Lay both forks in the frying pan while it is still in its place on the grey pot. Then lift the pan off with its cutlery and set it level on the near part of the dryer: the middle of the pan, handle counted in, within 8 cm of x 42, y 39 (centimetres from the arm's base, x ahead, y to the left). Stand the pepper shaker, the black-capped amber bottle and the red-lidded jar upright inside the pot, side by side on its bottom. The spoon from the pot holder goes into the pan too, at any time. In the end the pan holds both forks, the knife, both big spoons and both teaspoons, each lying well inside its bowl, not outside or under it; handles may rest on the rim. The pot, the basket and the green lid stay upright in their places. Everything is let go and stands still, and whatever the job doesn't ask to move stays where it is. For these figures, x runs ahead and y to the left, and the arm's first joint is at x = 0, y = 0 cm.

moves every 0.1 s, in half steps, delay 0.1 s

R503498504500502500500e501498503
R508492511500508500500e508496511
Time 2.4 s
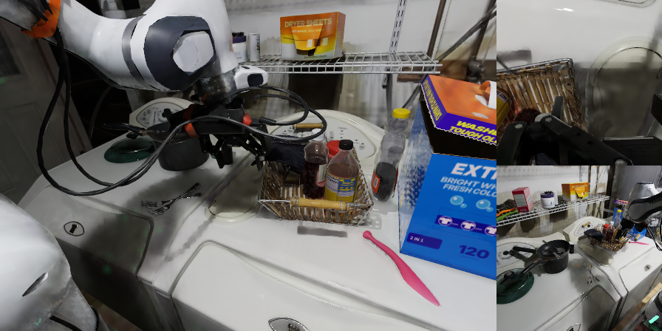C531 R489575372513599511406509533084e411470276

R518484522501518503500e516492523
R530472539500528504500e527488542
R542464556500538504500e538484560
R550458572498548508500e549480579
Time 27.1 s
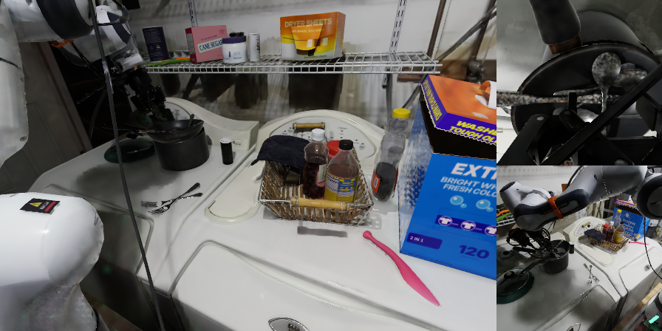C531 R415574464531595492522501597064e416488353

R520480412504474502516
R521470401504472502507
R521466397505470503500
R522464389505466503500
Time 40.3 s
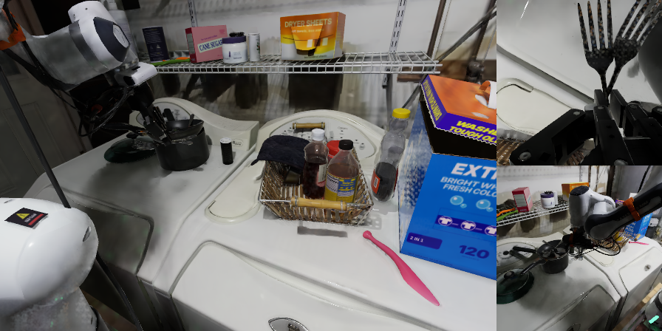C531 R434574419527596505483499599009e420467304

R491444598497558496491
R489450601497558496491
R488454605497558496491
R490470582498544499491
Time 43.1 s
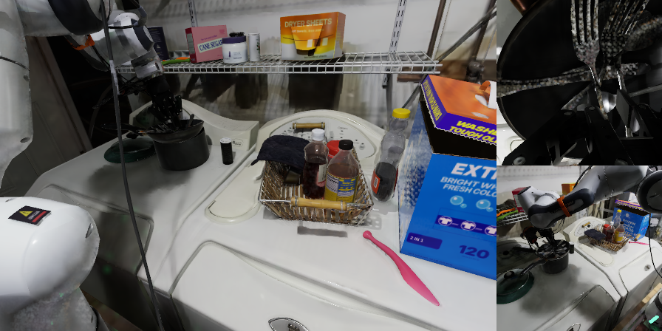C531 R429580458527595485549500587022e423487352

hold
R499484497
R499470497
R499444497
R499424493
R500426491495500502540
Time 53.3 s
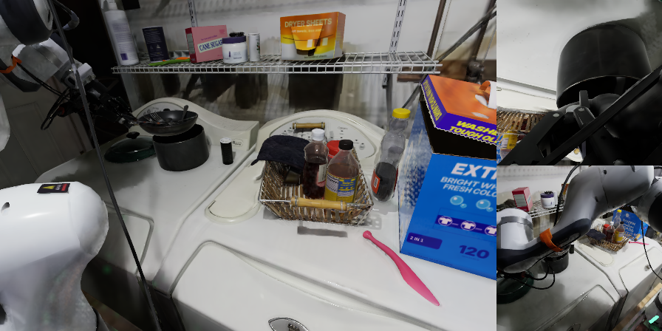C531 R395572454564577498497505600038e400490350

R505478494
R502494496
R500506500
R500510504
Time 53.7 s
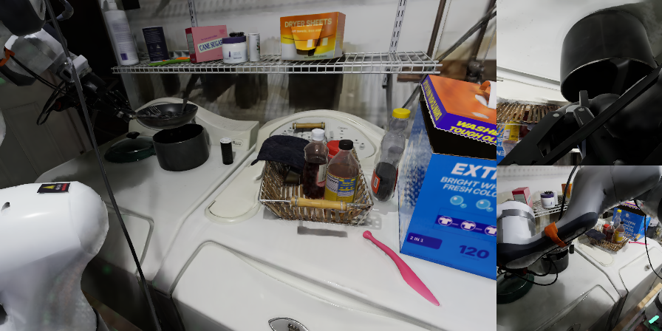C531 R395568452565576499497504600038e400487348

R500508509
R499504511
R497504512
R497504512
R497504512
R497502512
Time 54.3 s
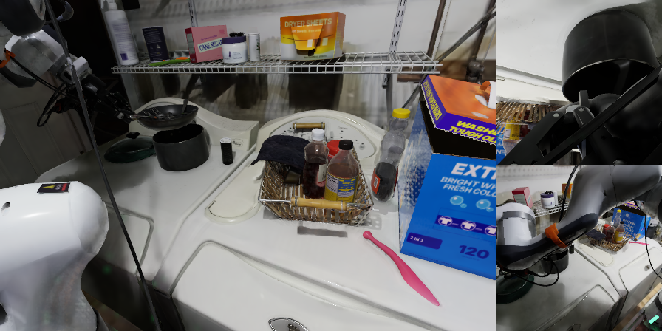C531 R396569452565576499497504600038e400487348

R495500511
R496500509
R497500505
hold
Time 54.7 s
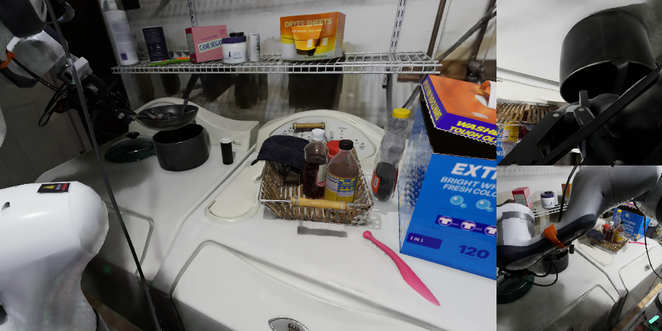C531 R395569453565576499497504600038e400488348

hold
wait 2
R485506484
R469514472
R450508452501500498490
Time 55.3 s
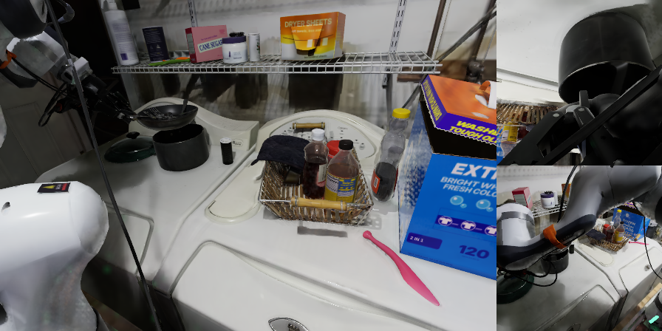C531 R395569453565576500496504600038e400488348

R436500434
R433490422
R436474412501506498490
R441460405501506498490
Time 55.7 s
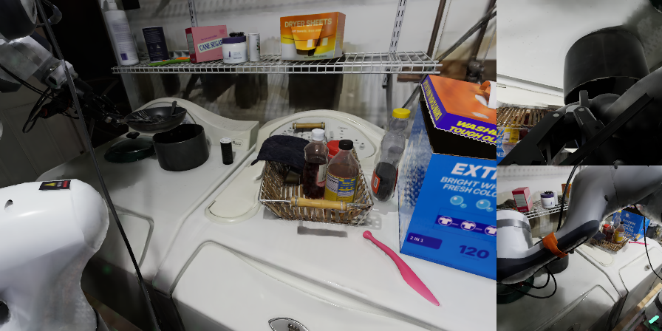C531 R385570449566575502494503600038e397488347

R445452403501506498490
R462460417498506499490
R459474414498508499490
R456488410498508499490
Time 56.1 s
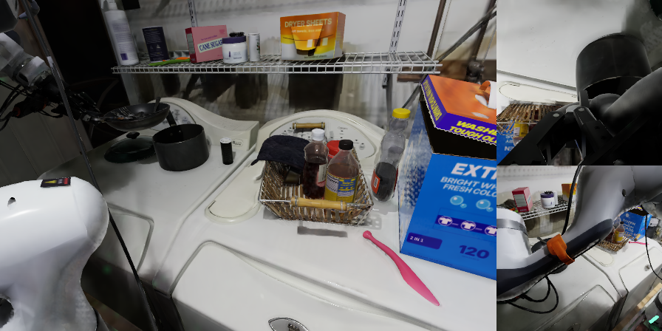C531 R375564441567574504493501600038e394486342

R455496410498508499490
R456524412498506499490
R461548419498506499490
R472564424498506499490
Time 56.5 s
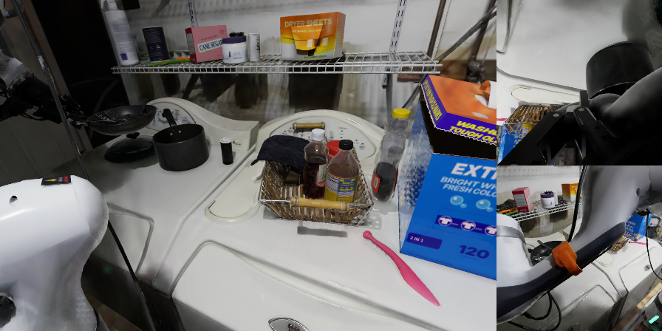C531 R366564433567574504494500600038e392485340

R481580438498506499490
R488594452500506500490
R490602460499506502490
R494582466499506502490
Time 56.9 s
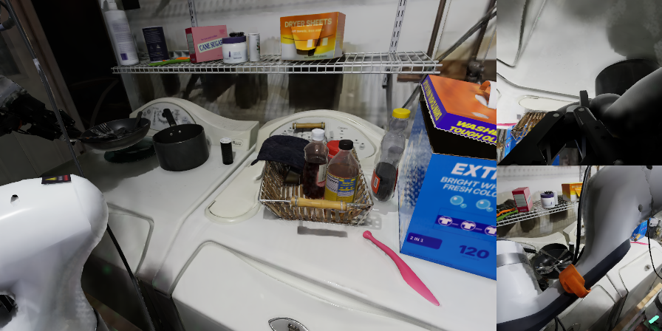C531 R362577427569573504494500600038e390486340

R498580468499506502490
R497580470
R499588471
R500572471
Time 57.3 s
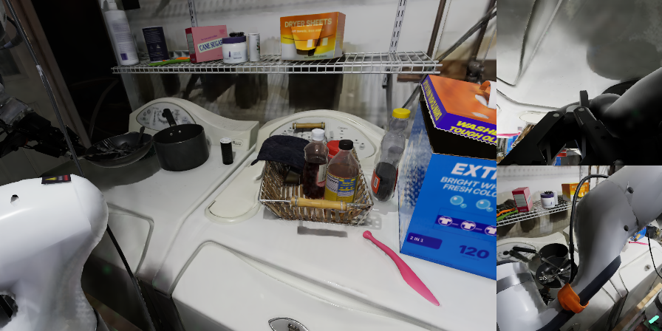C531 R361589426568573504495500600038e388489343

R504574473
R505578476501504498490
R506572478
R509568480
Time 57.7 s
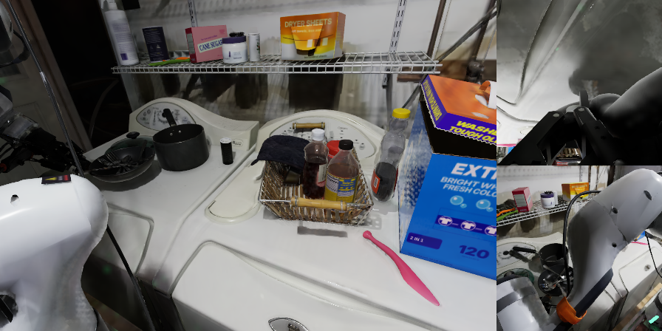C531 R360599425568573503495501600038e386493346

R509556480
R511546481
R511534481
R513526482
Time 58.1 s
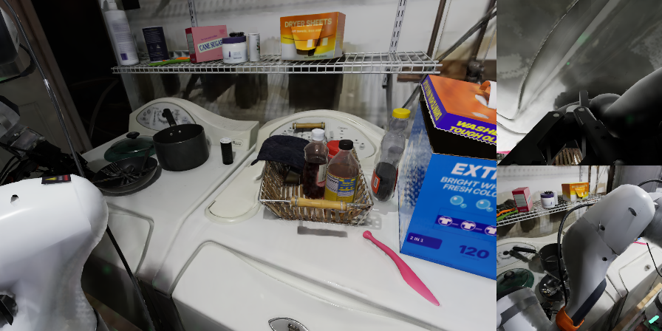C531 R360608424569573504494500600038e384496348

R511516481
R511516481e496496494
R511516481e496496494
R511516481
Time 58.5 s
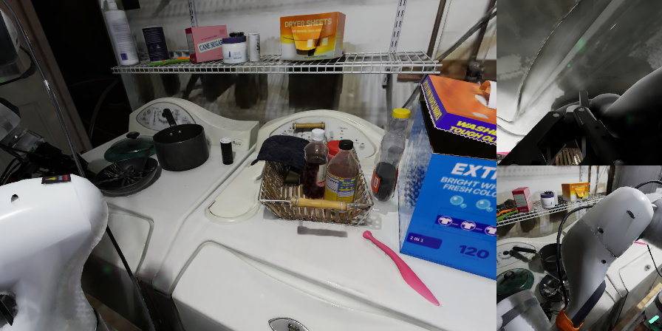C531 R360609425569572504494499600038e383497348

R509514476497506501516
R509512476496506503516
R509512476496506503516
R507512477496506503512
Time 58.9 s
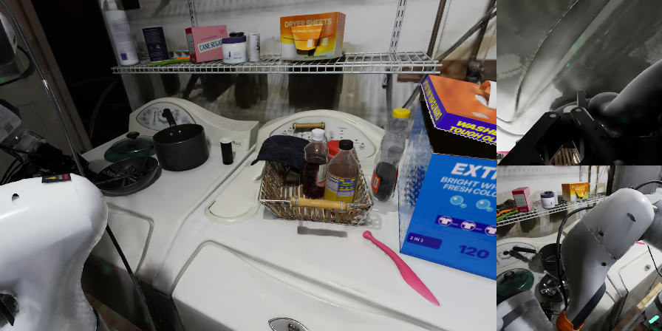C531 R361610425570571504495499600052e383497348

R501510479498504504500
R496506485
R495504491
R495504493
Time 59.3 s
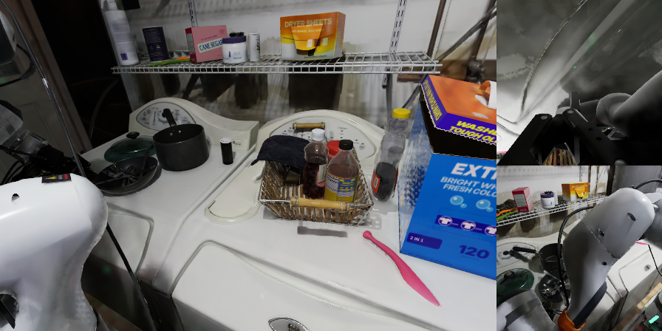C531 R362611423570572503496500600055e383496348

R495504496
R496504498
R496504498
hold
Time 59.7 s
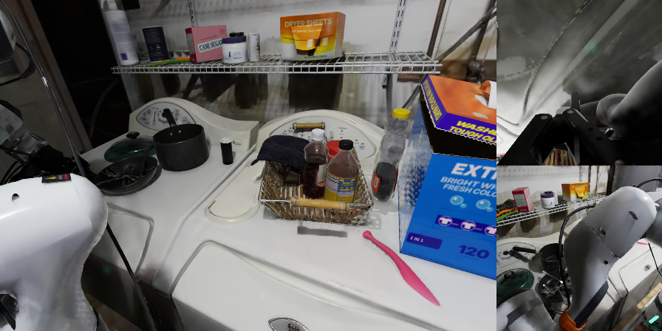C531 R361611422569573503497500600055e383496347

R491484500
R485468499
R484432501
R485398504
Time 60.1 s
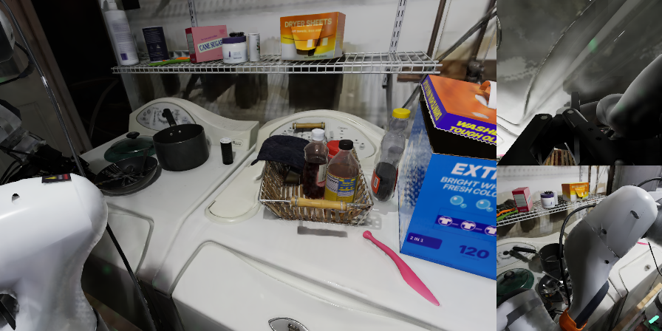C531 R360610422568573503497499600055e384495347

R516376512497500496530
R543366521496500498530
R571368527495500497528
R592374531495500497518
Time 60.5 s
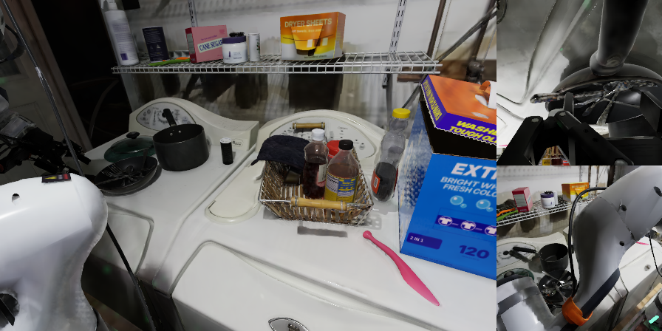C531 R361594423568573504497498600071e387489342

R604380528495498497509
R606382524
R603386521495496496500
R597388520497496496500
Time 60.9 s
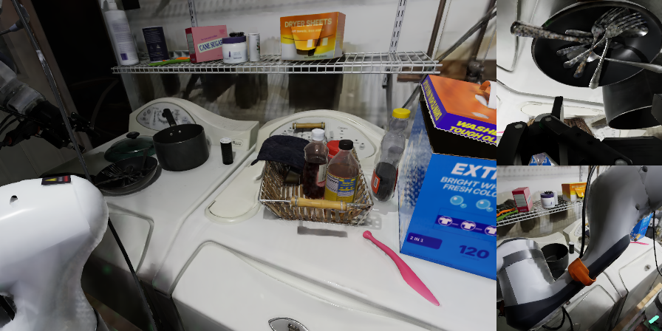C531 R376575427567574502499499600084e396481337

R580408518498496495500
R567424517498496495500
R545452513497494492500
R531472510497494492500
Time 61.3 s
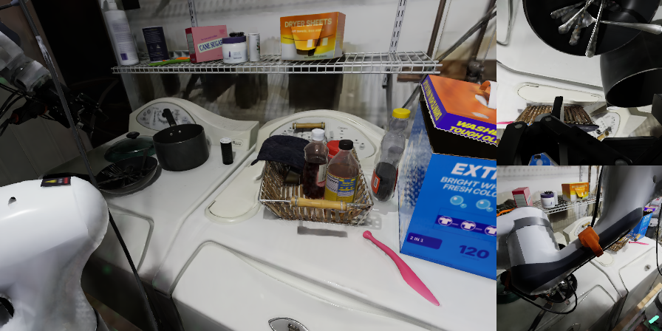C531 R384565429566575502499499600084e401477332

R523484509498494490500
R519486511498496490500
R518484513498496490500
R515482514497496492500
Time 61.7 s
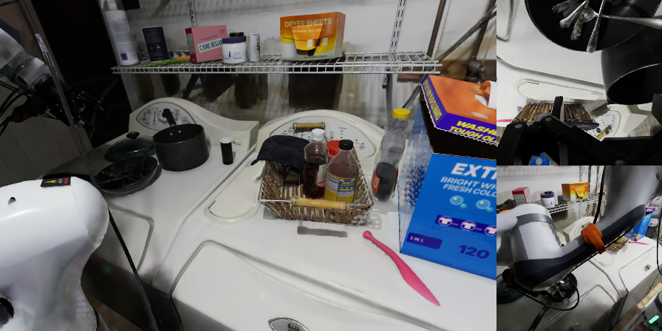C531 R385564428566575502499499600084e402476331

R512486512499496493500
R508488511
R505492509
R499494506
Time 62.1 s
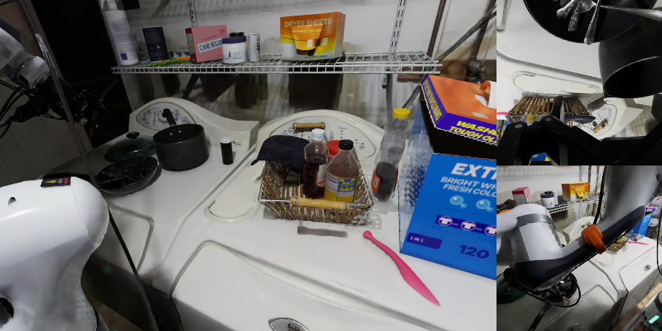C531 R387562429569572503496500600084e402476331

R497498505
R498502504
R498504504
R499506502
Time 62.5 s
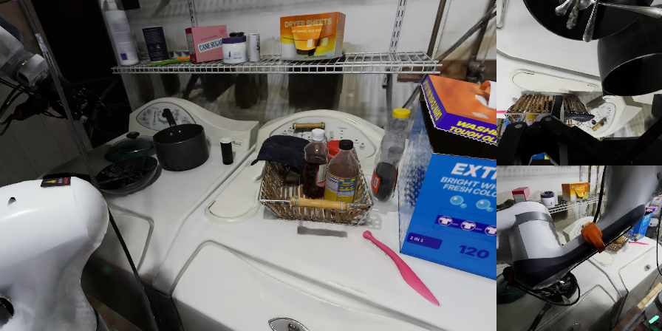C531 R387561430569572503496500600084e402476331

R499504502
R499504502
hold
hold
hold
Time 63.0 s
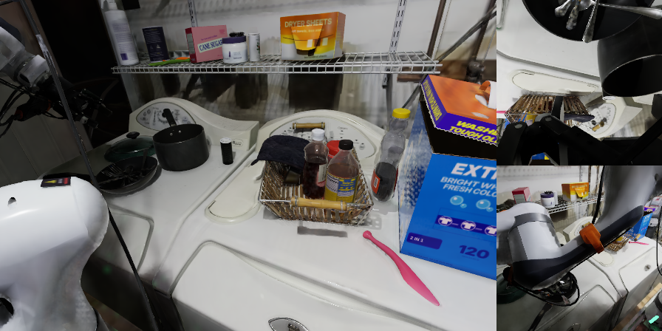C531 R387562430569572503496500600084e401477332

hold
R504502502496502503500e501500503
R518512504492504507500e507502508
R539526512483506516500e515504514
R561542516475508528500e526506524
R580554527472510540500e537506529
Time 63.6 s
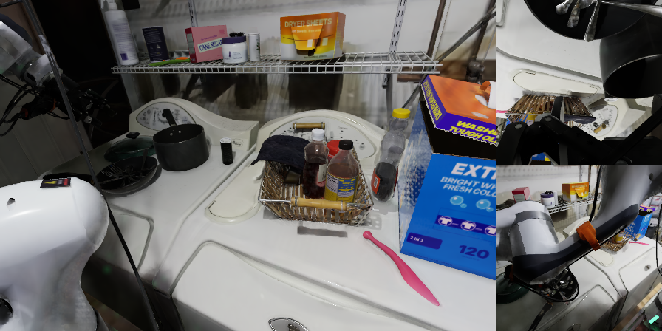C531 R393564431566575496499506600084e404477334

R595562537471512551500e548508534
R610564544474512559500e557510538
R620560551480512566500e564512537
R630554558489512570500e572512535
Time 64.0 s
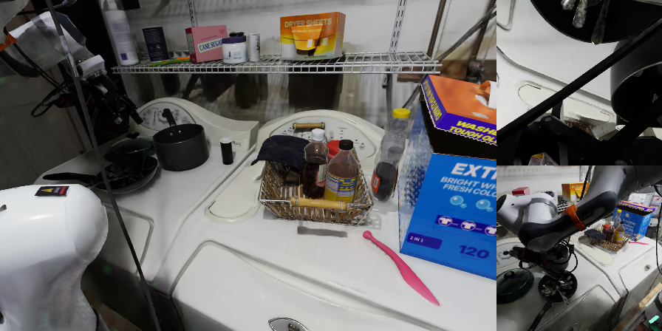C531 R411573436544587480502522598084e411479339

R639546562499510571500e577514530
R648536562509510569500e579514525
R653526560519512562500e578512517
R657518557525512554500e576512512
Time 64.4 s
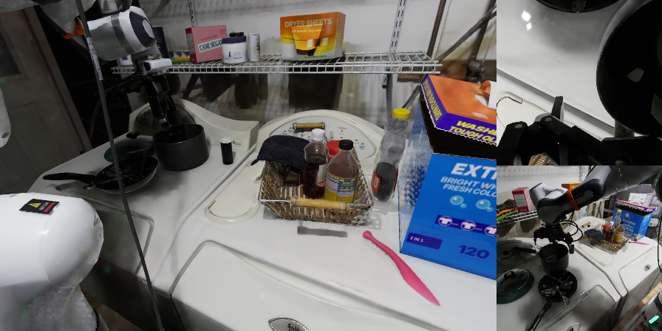C531 R433578443515596477500523597084e422480343

R653510551530512548500e572512508
R643504544533510538500e563512503
R627500536530510530500e554510499
R599496530527508522500e541508497
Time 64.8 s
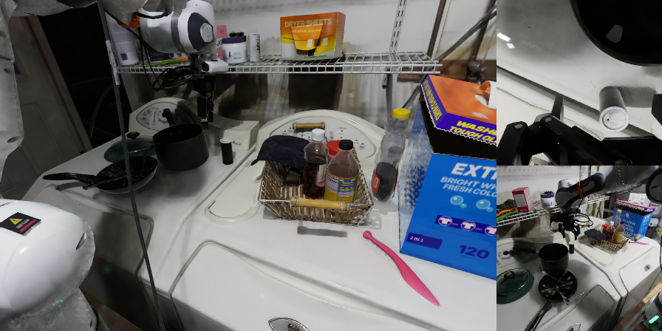C531 R460579449490599490502510599084e433482344

R559496524520506514500e525504499
R524498520514504509500e512502499
R499500517509504504500
R488502516505504503500
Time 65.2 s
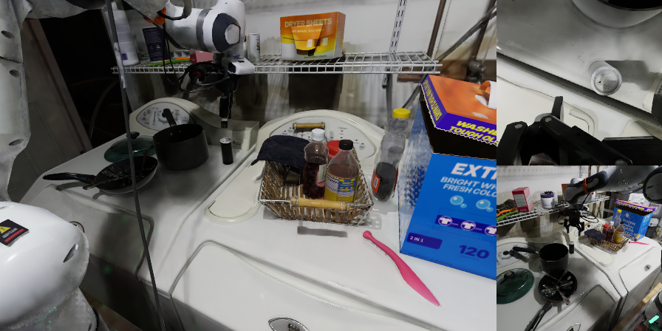C531 R472579450484599498503502600084e438483344

R489502515505504503500
R489502513505504503500
R489502513505504503500
R491502509
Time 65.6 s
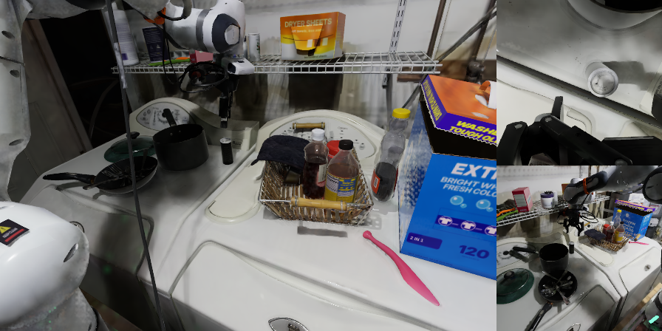C531 R471579451483599500504501600084e438483344

R494502504
R496502500
hold
R500500496
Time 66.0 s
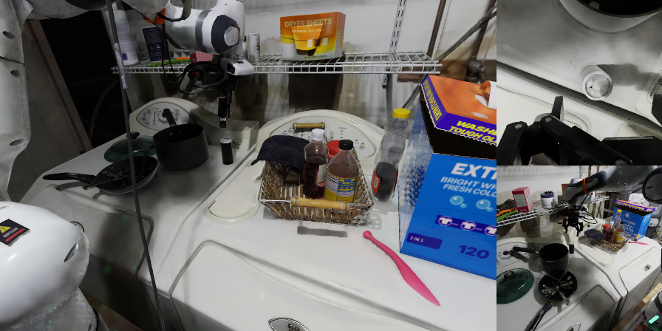C531 R471579452482598501504500600084e438483344

R500500496
R500500496
R500500496
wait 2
R499498497
R499496497
R497518496500500500477
R495538497500500500477
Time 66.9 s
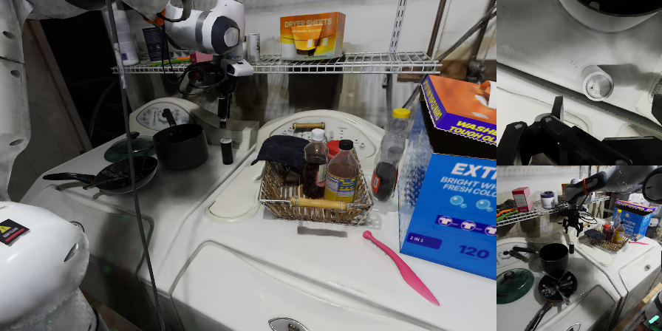C531 R471580452482598501505500600082e438483344

R495558497500500500479
R494566499500500500489
R494564504
R495550506
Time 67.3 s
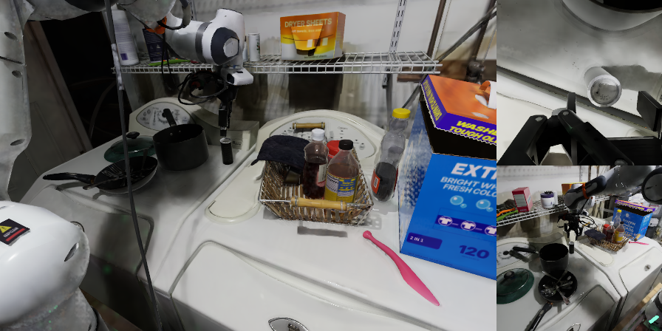C531 R470586451483598501506500600061e438483345

R497542507
R498532508
R498528508
R498526508
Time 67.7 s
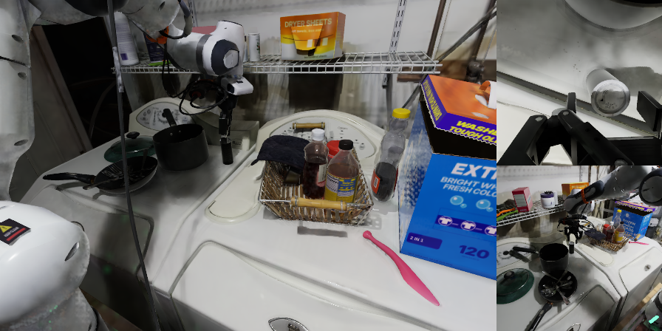C531 R470592451483599501507500600061e438485346

R498524508
R498524508
R498526508
R498524508
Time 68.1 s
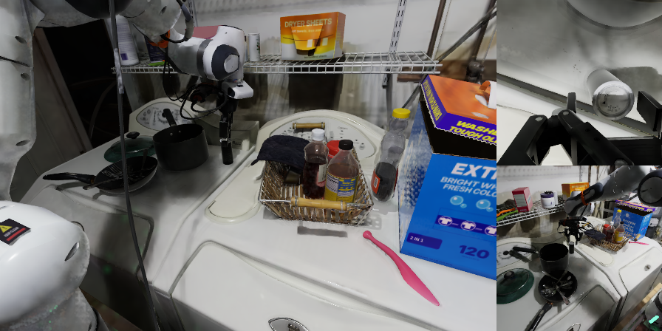C531 R470595451483599501507500600061e438485347

R496518509
R496512509500494500500
R496508509500494500500
R498506508502494501500
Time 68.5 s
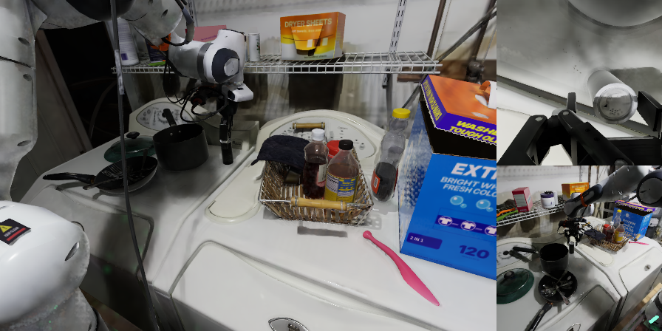C531 R470597451483599501507500600061e439486348

R500506509
R501506507
R502506505
R502502505
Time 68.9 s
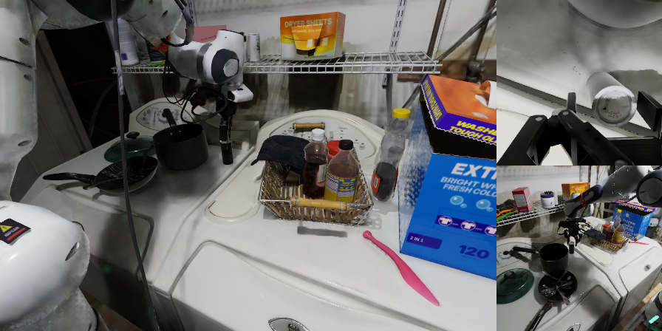C531 R470598451483599501505500600061e439486348

R502500505
R502498505
R502498505
R503498504
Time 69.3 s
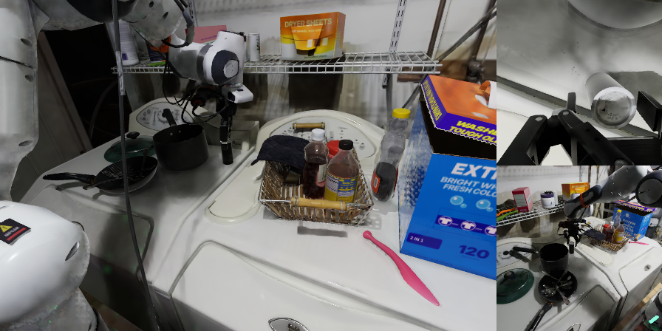C531 R470598452483599501505500600061e439486348

hold
hold
hold
hold
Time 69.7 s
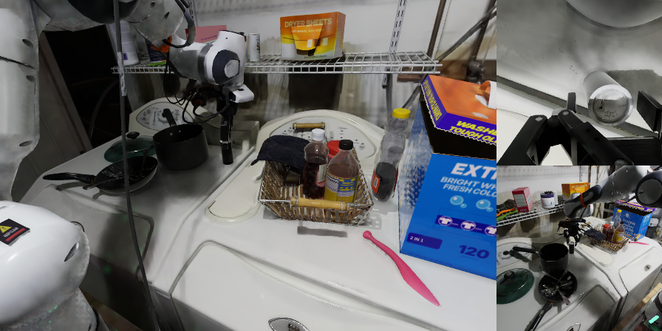C531 R470598452483599502505499600061e439487348

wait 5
R499498497497500501460
R499498497497500501460
R499498497497500501460
R501500498500500500460
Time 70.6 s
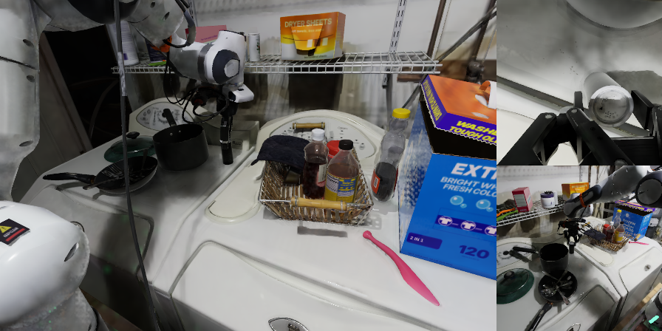C531 R470598452482598501505500600041e439487348

R501502498500500500460
R501502498500500500460
R500502500500500500460
hold
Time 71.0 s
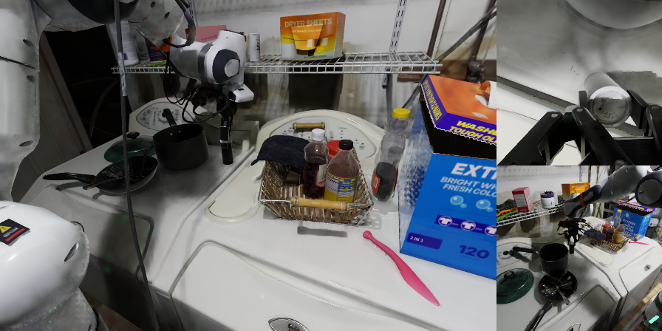C531 R470598452482598501505500600041e439487348

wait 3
R500486500
R501470498
R501438498
R501406498
R499384497
R499374493
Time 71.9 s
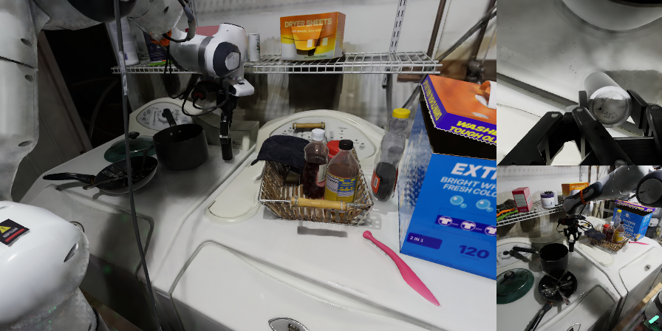C531 R470591453481598501504500600041e439486347

R500392491
R501414489
R503450488498504495490
R505474489496504494490
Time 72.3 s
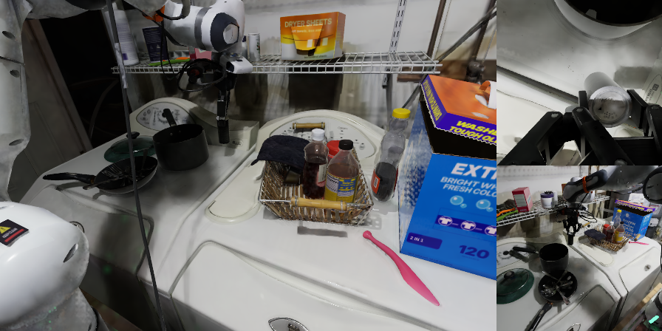C531 R469575453480598502503498600041e438483344

R505488489496504494490
R507492490496504494490
R507492490496504494490
R507492490496504494490
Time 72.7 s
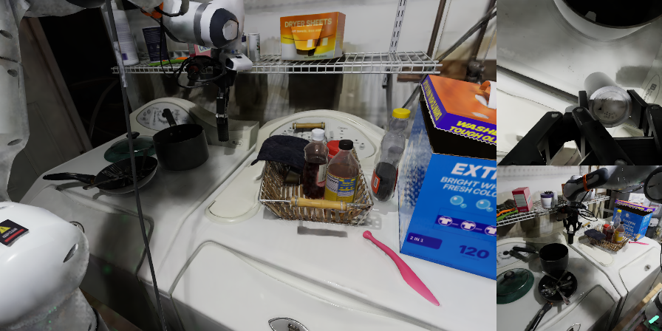C531 R469575453481598502503499600041e438482343

R506492492498504495490
R503492495
R500492496
R497496496
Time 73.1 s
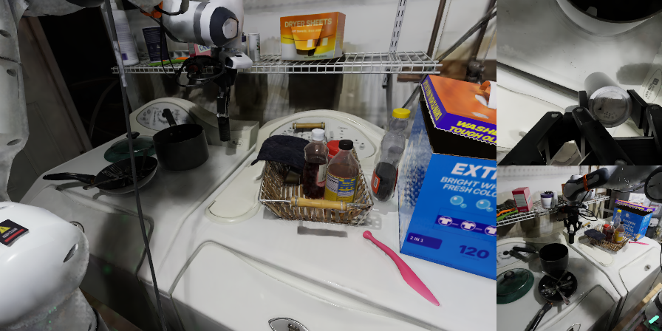C531 R470574452482598501505500600041e438482343

R497500496
R497502496
R500504496
R500504496
